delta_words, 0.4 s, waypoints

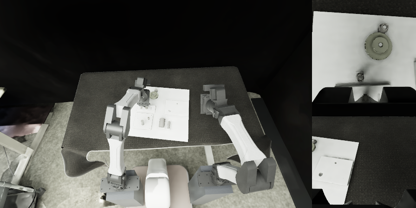R 248 817 497, -4 70 71, 100 0 4, 42. L -88 961 611, 16 89 42, 99 -12 -12, 10. Camera 996, -2 84 55, 100 3 0

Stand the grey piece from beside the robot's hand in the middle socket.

R near 1 tipaway 0 open 1 L right 8 down 4 away 10 cw 1 tipleft 3 close 10
